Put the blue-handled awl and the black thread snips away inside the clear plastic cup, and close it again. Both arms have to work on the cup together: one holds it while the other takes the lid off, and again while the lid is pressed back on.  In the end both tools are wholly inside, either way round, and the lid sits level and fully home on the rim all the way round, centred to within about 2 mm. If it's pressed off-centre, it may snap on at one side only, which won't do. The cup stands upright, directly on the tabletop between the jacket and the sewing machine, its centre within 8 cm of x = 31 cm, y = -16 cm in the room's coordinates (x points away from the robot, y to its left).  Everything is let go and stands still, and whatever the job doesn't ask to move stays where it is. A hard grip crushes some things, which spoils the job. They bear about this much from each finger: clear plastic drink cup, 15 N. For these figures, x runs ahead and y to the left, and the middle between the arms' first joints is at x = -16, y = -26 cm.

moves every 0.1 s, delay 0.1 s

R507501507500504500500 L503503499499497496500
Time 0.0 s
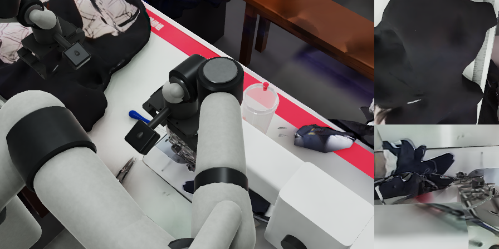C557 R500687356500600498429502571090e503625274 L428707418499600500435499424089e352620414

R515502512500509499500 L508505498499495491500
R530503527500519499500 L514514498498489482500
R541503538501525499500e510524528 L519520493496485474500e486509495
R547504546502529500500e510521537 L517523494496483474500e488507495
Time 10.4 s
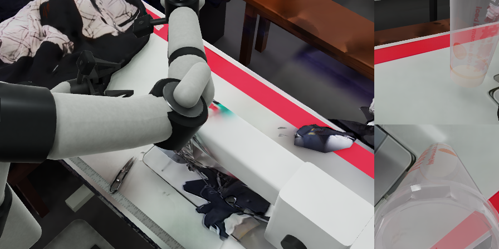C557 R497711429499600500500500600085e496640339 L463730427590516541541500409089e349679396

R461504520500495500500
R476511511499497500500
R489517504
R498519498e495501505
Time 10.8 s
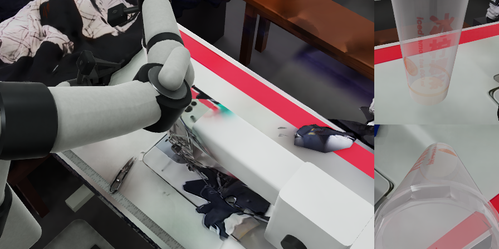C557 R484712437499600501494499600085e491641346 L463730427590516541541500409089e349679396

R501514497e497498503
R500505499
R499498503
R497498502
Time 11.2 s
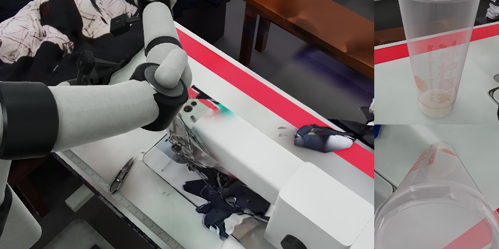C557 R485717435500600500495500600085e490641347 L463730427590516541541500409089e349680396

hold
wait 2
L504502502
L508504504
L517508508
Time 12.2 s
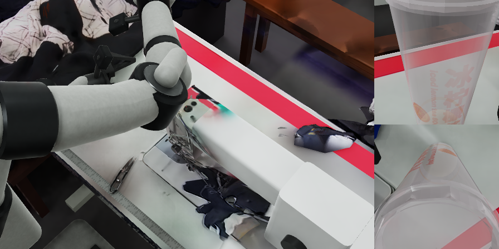C557 R484717436500600500495500600085e490641347 L475733432590515541541499409089e359689390

L528505513
L529498513e526513491
L526499512e525513489
L517501507
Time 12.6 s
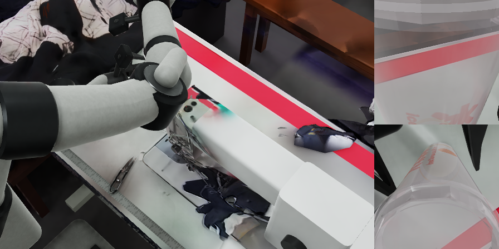C557 R484717436500600500495500600085e490641347 L485734437590515541541500409089e368693388

L511506501
L505503502
L503500501
Le501502497
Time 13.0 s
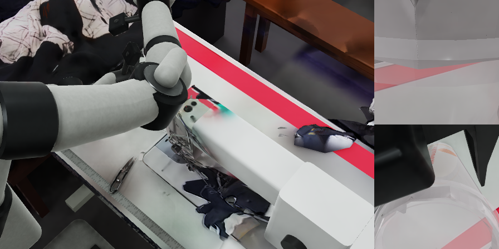C557 R484717436500600500495500600085e490641347 L488734438590515541542499409089e372695387

hold
L500502500
hold
hold
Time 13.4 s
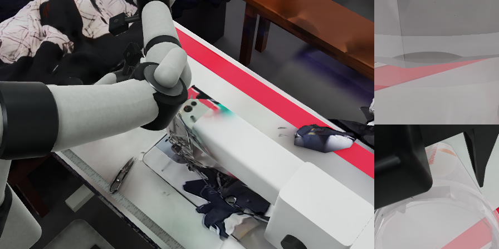C557 R484717436500600500495500600085e490641347 L489735437590516540541500409089e372695386

L498501500
L496500501
L495499501
L494500502
L495502502e496503493
L496501501e498504493
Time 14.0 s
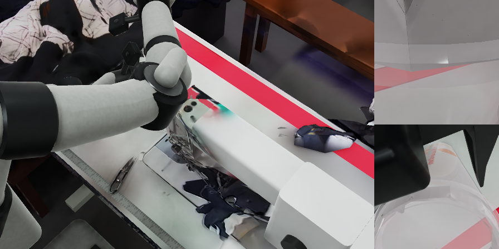C557 R484717436500600500495500600085e490641347 L487735438590516540541500409089e371696386

L498501499
L501499499
hold
hold
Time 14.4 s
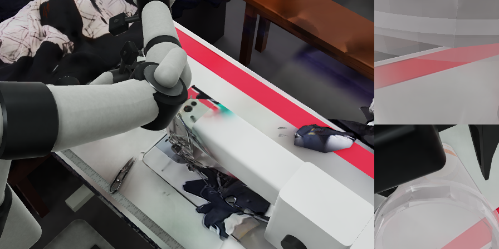C557 R484717436500600500495500600085e490641347 L487735438590516541541500409089e371696385

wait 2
L501500498500500500495
L501500498500500500495
L500500499500500500494
L500500500500500500494
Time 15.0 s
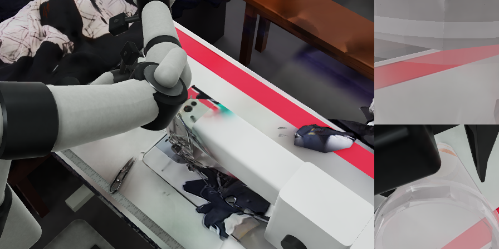C557 R484717436500600500495500600085e490641347 L487735438590516541541500409083e371696384

L500499500500500500494
L500499500500500500494
R501499500 L500499500500500500494
R502498500 L500500500500500500494
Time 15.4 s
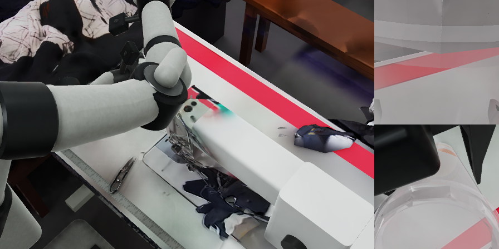C557 R484717436500600500495500600085e490641347 L487735438590516541541500409073e371697384

R502496500 L500500500500500500495e501504493
R502494500 Le501505492
R502491499
R502487500e502487499
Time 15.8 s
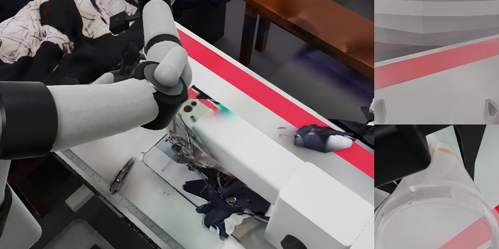C557 R485716436500600500495500600085e490640347 L487734437590515540541500409069e371697383

R501481500e502484499 L499502501
R502478501 L498502501
R502485499
R502491498 Le501504493
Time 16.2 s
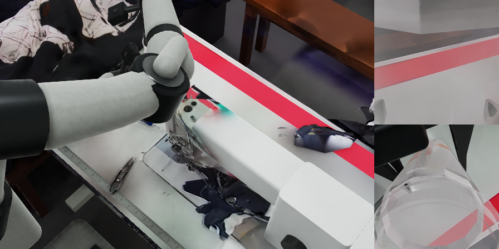C557 R485708436500600501494499600085e491636347 L487735437590516540540499409069e371697382

R502497498 Le502503494
L501498500
L502497500
L501498500
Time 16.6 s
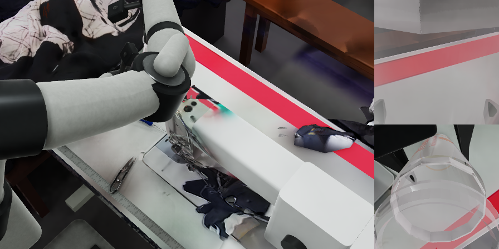C557 R485707436500600500494500600085e491635347 L487736438590516541541500409069e371698381

hold
hold
hold
hold
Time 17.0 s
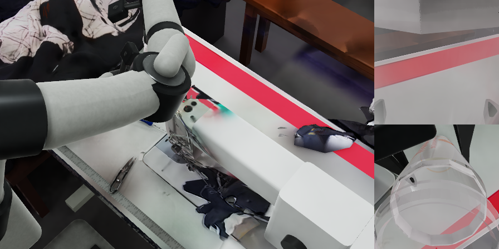C557 R485707436500600500495500600085e492634345 L487735437590516540541500409069e371698381

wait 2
R501493495
R501487490
R499481477500498499500
R495479465500496499500
R486489452500494499500
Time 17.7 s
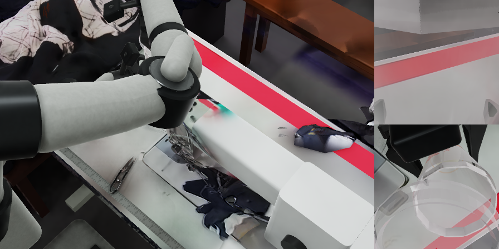C557 R483701429499600500492500600085e495631340 L487735437590516540541500409069e371698381

R481499446500493499500e516477460
R476504443500491500500e512479461
R477502445501492499500
R482505450501492499500
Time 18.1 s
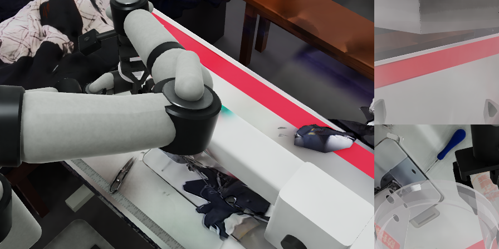C557 R471701404499600499479501598085e502623323 L487735437590516540541500409069e371698381

R486511453501491499500
R495522457501491499500
R501529459501491500500
R510537463501491500500
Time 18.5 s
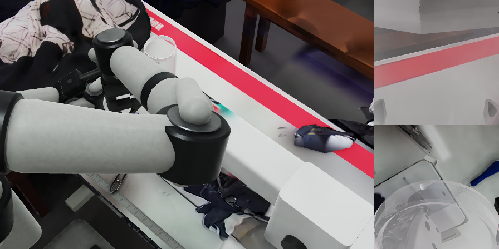C557 R467707387500600499469501595085e503620313 L487735437590516540541500409069e371698381

R515545465501490500500
R517550466500490500500
R521551466500491500500e502520483
R520551467500491501500e502522485
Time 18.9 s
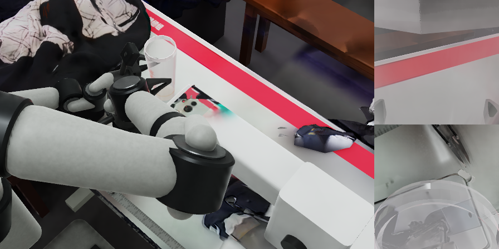C557 R474727372501600501454499589085e504624305 L487735437590516540541500409069e371698381

R517553466499492501500
R512552473499494500500
R506549483500495501500
R500543494500496501500
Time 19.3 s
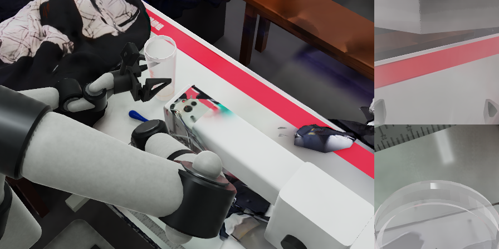C557 R481747362501600501447500585085e505633302 L487735437590516540541500409069e371698381

R496538498
R494527501
R496519502
R499511504
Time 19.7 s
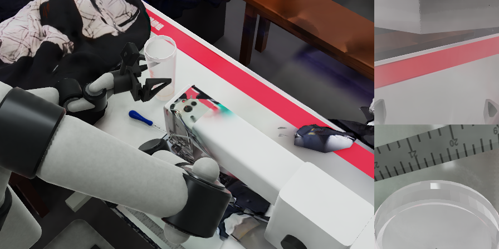C557 R479759359500600499446501584085e504641305 L487735437590516540541500409069e371698381

R501506505
R502503504e500506498
R502502504e500505498
R500502501
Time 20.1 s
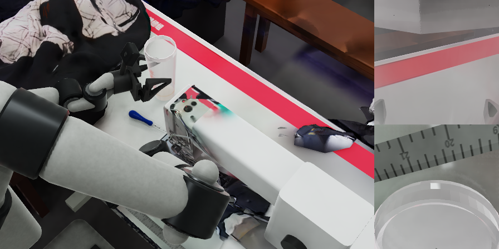C557 R480760361500600500446500584084e504643306 L487735437590516540541500409069e371698381

R499502499
R499502499
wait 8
R500502499500500500514
R500501500500500500506
R500502499500499500505
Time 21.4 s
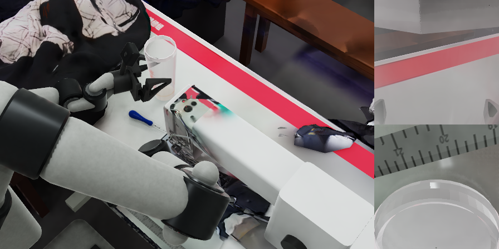C557 R480760362500600501446499584089e504644305 L487735437590516540541500409069e371698381

R501502498
R501502498
R501502498
R501497498
R501492498
R501479499
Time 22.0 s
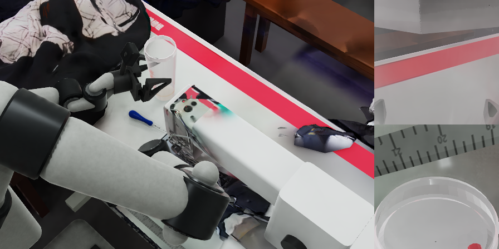C557 R480760361500600500446500584090e504642305 L487735437590516540541500409069e371698381

R500469501
R488466511500490500500
R476469516500481500500
R460472523500473501500
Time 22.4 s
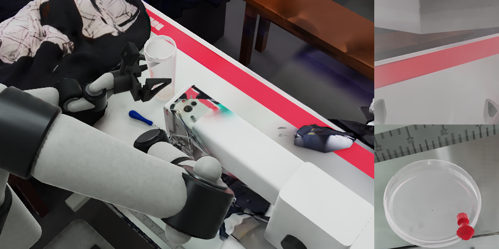C557 R478749362500600500439500579090e504637305 L487735437590516540541500409069e371698381

R455474528500469501500
R467481523501476500500
R478487516501485500500e498503514
R491493507500493499500e500504504
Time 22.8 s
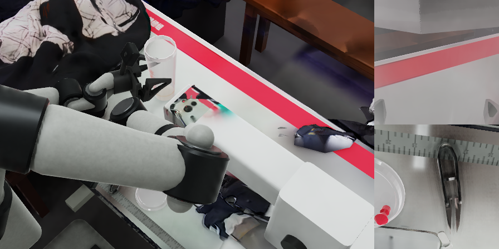C557 R463741371499600499415500552090e504635314 L487735437590516540541500409069e371698381

R497496504
R496499499
R498499500
R498499500
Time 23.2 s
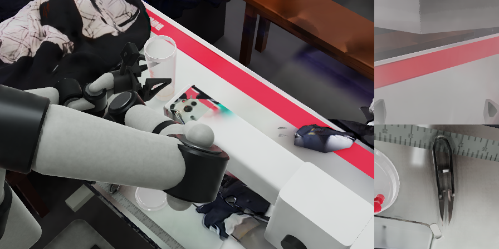C557 R463740372500600500414500551090e504636314 L487735437590516540541500409069e371698381

R498499500
R498499500
R498499500
hold
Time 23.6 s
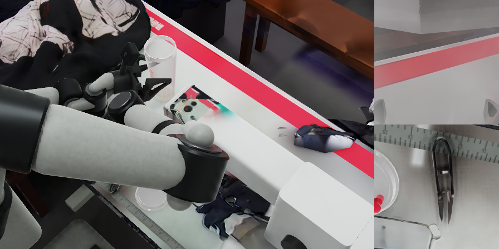C557 R462740372500600500414500551090e504636314 L487735437590516540541500409069e371698381

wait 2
R498505499504499498492
R497510498507497496492
R491523492515496494485
R491531490522494491485
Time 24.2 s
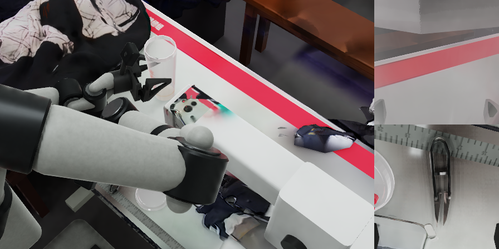C557 R461743372505599509411501546079e503638314 L487735437590516540541500409069e371698381

R489535486517495493485
R491533492511497495485
R499525502507500498485
R500518502502501500485
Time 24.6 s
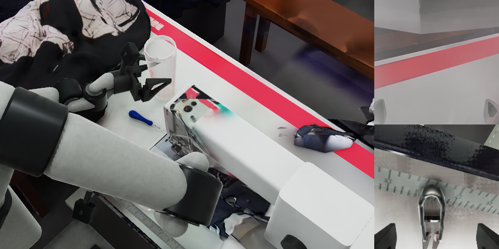C557 R457757368513594530408500540050e502647310 L487735437590516540541500409069e371698381

R501510502501501500487
R502506503501501500493
R502503502
R503501502
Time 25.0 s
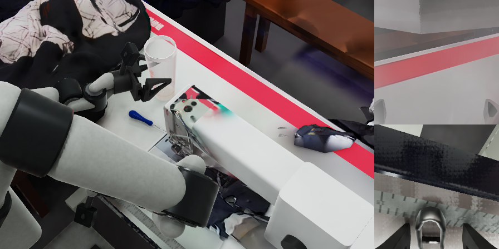C557 R457759368513594530408500539036e501650311 L487735437590516540541500409069e371698381

R503500502
R503500502
R503501502
R502500502
R503500502
R503501502
R503501502
R503500502
R503500502
R503501502
R503501502
R505500504501501500492
R508500506501501500492
R508501505501501500485
R505501502500501500485
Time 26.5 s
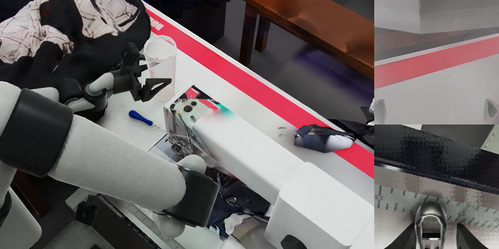C557 R458759369513594531408500540025e501650311 L487735437590516540541500409069e371698381

R503501500500501500487
R503501501500500500489
R503496501500501500493
R503492501500501500493
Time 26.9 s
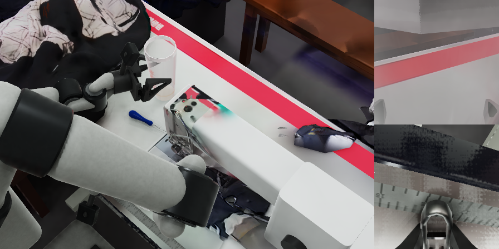C557 R458759369513594531408500540018e501650311 L487735437590516540541500409069e371698381

R502482500500500500493
R502475500
R504479499
R504487497
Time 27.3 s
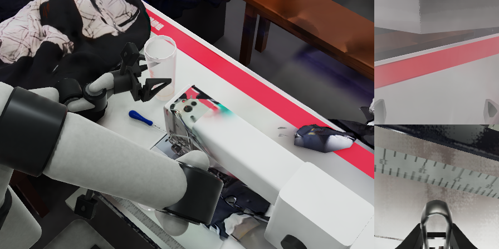C557 R458751371513594533408499539019e502645310 L487735437590516540541500409069e371698381

R502495495
R501498496
R502500497
R501500497
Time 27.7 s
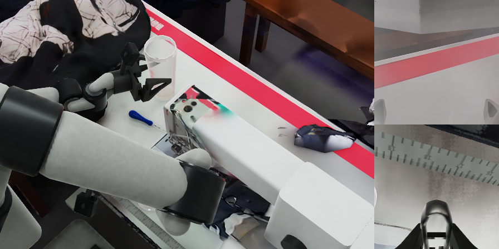C557 R459750370513594532408499539019e503643309 L487735437590516540541500409069e371698381

R500500497
R501500497
hold
hold
hold
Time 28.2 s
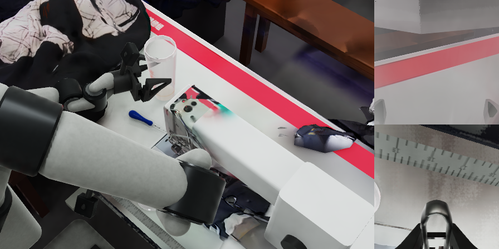C557 R459750370513594532408500540019e503643309 L487735437590516540541500409069e371698381

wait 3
L500495500
L500491500
L499481502501499501500
L496477503502499502500
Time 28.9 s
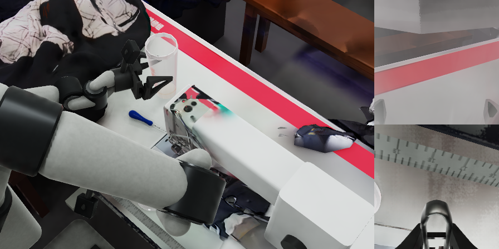C557 R459750370513594531408500540019e503642309 L488732437591515539540500408069e371698381

R501493502499498500490 L490475507509499503500
R502485504498495501490 L484480510514499506500e484495505
R507467510495488501490 L482487511517499508500e484495503
R511452515493484501490 L482490509517499507500
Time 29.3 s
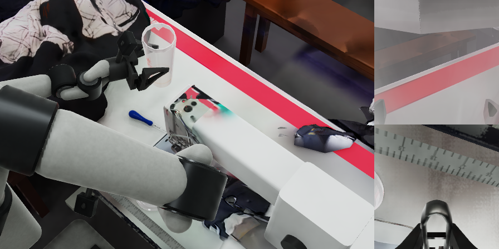C557 R459746368510596527406500534019e503638310 L486722438591514539537514408069e365696384

R515438523493480501490 L478496503519500508500
R515434522492478501490 L475494501522500509500
R516436521491478500490 L471493496526500510500e474493495
R516439523491478500490e492468515 L469492493529500510500e472494490
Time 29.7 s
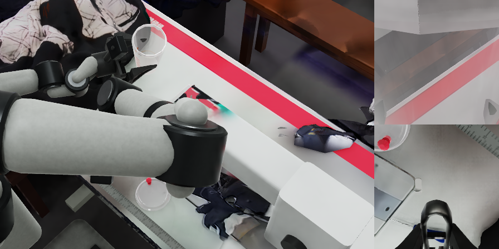C557 R463722374501599515400500505019e502619313 L478718438590513541532544416069e357692385

R518447524492480499490e492479518 L469497489526500510500
R517452523492482499490 L470498490524500510500
R511467523492485499490 L473494492524501508500e477492490
R508475532495488498490 L475493492523501507500e479496485
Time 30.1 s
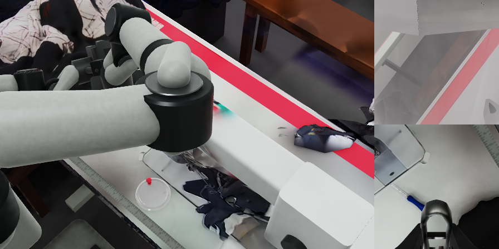C557 R470701382498600502402499478019e499610321 L467716433590511543521576438069e347689383

R496496535498493499490 L482499490515501506500
R488512537500497501490 L489501491509501504500
R485520535 L493499499505499501500e497504487
R486518534 L497495502503499499500e501509482
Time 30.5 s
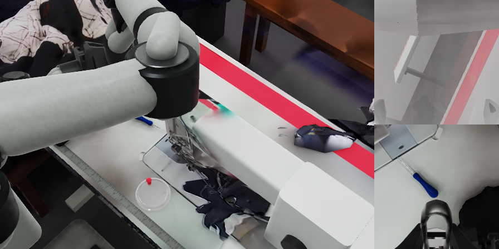C557 R470700396500600499405500470019e495613334 L461715430590509543513588453069e342688379

R488513528 L499499499
R489510524e485507524 L500501498
R492508515e487501517
R495505511 Le504508486
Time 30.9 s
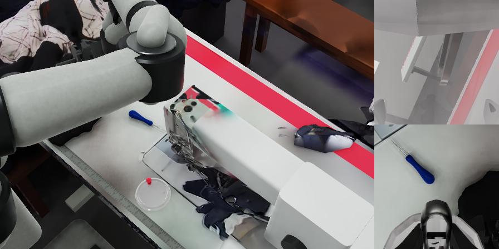C557 R465706406499600498405498469019e490618343 L461714431589508544515588455069e342690374

R497500509 Le503508486
R500500506
R499499504
R499499504
